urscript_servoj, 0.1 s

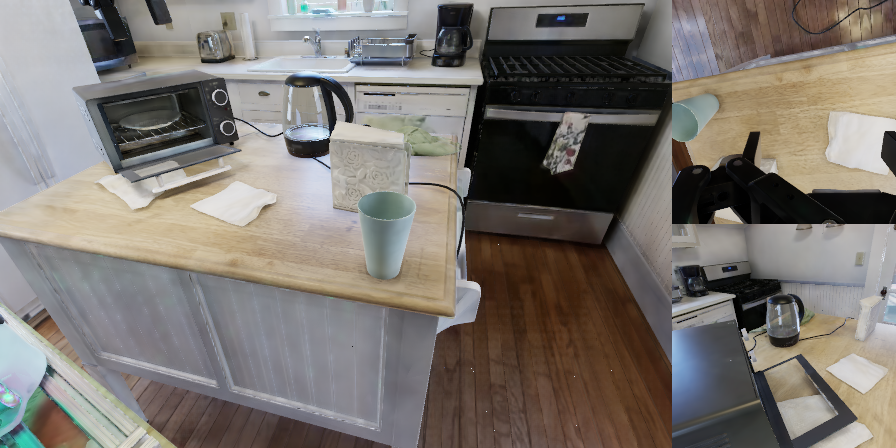R joints -5 -45 0 -142 -12 100 -7, 324 -79 371, 4 -20 -98, -6 98 -20, 88. Camera 15 -555 408, 71 45 -55, 52 -85 -3
servoj([-0.0818, -0.7867, -0.0086, -2.4744, -0.2008, 1.7426, -0.1207])
rq_move(0)

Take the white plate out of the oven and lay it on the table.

servoj([-0.0720, -0.7629, -0.0119, -2.4718, -0.1608, 1.7608, -0.1052])
